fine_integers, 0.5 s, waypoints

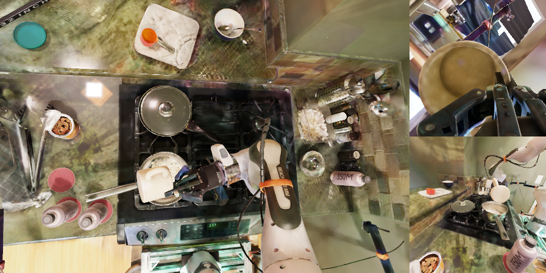R 370 174 273, -32 95 4, -73 -27 63, 8. Camera 444 216 929, 13 -23 -96, -1 -97 23
37024,17363,27252,-11069,15887,19282,817

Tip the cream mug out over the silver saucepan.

37278,17923,27259,-11850,16093,18910,18
